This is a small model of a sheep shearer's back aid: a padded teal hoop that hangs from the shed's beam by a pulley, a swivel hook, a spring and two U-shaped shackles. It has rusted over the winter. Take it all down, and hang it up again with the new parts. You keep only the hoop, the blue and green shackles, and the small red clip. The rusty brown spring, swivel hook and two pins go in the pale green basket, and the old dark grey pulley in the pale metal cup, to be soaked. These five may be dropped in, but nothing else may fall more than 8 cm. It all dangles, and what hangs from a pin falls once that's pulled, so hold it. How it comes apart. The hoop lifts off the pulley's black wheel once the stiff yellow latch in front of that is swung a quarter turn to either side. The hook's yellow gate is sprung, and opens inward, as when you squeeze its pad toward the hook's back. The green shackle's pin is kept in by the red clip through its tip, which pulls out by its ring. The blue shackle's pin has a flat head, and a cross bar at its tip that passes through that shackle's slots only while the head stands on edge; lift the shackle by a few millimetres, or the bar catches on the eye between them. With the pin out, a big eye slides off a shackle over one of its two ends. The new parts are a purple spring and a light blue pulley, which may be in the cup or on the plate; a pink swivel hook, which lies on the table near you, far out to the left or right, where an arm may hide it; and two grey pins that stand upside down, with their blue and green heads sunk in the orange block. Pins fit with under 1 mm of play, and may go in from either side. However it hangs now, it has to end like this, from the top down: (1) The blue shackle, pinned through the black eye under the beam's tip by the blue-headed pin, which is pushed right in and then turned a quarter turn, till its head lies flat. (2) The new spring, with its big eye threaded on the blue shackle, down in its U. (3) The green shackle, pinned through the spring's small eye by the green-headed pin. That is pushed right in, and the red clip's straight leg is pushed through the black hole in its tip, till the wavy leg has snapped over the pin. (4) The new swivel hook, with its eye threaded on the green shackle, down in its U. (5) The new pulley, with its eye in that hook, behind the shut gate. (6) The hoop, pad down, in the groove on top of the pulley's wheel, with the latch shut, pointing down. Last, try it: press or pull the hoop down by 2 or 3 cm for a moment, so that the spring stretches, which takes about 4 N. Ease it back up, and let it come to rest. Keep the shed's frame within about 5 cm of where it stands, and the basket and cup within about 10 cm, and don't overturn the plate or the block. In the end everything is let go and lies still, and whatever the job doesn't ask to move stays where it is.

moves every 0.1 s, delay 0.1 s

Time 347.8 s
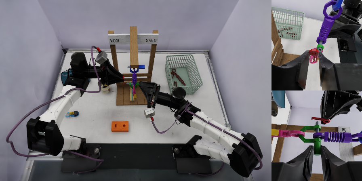C559 R505667353406500533498400494014 L489662361600501505505480402017

L513469492518506496490
L511472494515505496490
L508472496514504496490
L507473496514504496490
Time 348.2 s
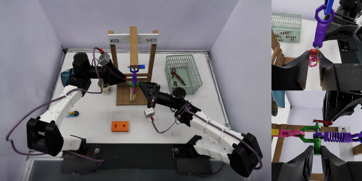C559 R506667353406500533498400494014 L491661360600501503503483401017

L506473496514504496490
L506473496514504496490
L506473496513504497490
L506474496513504497490
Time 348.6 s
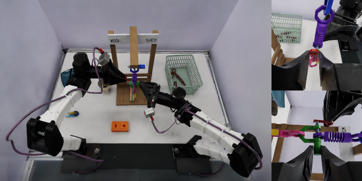C559 R506667353406500534498400494014 L491660360600500503503485401017

L506475496512504497490
R499500498 L504482496510503497490
L500493499505502499490
L498500500
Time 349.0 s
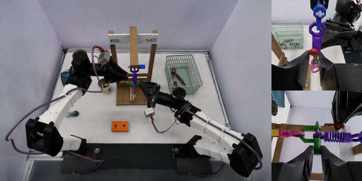C559 R506667353406500533498400494014 L493653359600497499499496400017

L498502500
L498502501
L498502501
L498502501
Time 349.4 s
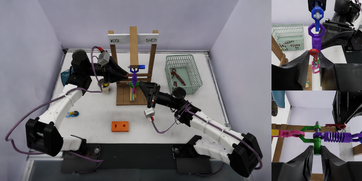C559 R506667353406500533498400494014 L493653359600497498498498400017

L499503501
L500502501
L500502501
hold
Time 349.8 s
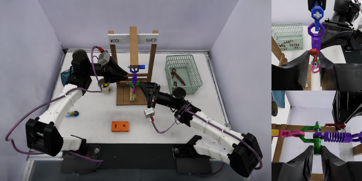C559 R506667353406500533498400494014 L493654359600498498498496400017

hold
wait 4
L500502501500500499490
L500504501
L500506502499501499490
